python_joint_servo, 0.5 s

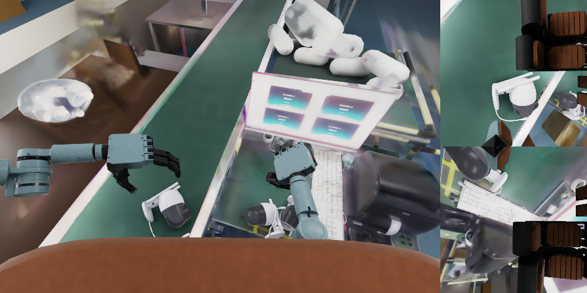R joints 103 -100 40 66 -80 -51 -131, 444 -242 241, -7 -57 -82, -94 32 -14, 117, tips -79 -52 121, -112 -184 108, -87 -196 104, -14 -81 61, 5 -91 52. L joints -138 -40 -165 -88 -23 -32 -25, 378 234 303, -18 14 -97, 60 -77 -22, 119, tips -78 57 118, -107 190 104, -82 202 100, -12 82 61, 8 91 52. Torso joints 285. Base. Camera 62 3 870, 62 2 -79, 1 -100 -1
right.servo_j([1.795, -1.747, 0.706, 1.155, -1.404, -0.898, -2.290])
right.gripper.move(0.117)
right.move_thumb(-0.079, -0.052, 0.121)
right.move_index(-0.112, -0.184, 0.108)
right.move_middle(-0.087, -0.196, 0.104)
right.move_ring(-0.014, -0.081, 0.061)
right.move_little(0.005, -0.091, 0.052)
left.servo_j([-2.413, -0.698, -2.888, -1.541, -0.397, -0.565, -0.433])
left.gripper.move(0.119)
left.move_thumb(-0.078, 0.057, 0.118)
left.move_index(-0.107, 0.190, 0.104)
left.move_middle(-0.082, 0.202, 0.100)
left.move_ring(-0.012, 0.082, 0.061)
left.move_little(0.008, 0.091, 0.052)
torso.move(0.285)
base.move(0.000, 0.000, 0.000)

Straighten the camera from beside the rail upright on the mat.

right.gripper.move(0.119)
right.move_little(0.006, -0.092, 0.053)
base.move(-0.023, 0.008, 0.032)
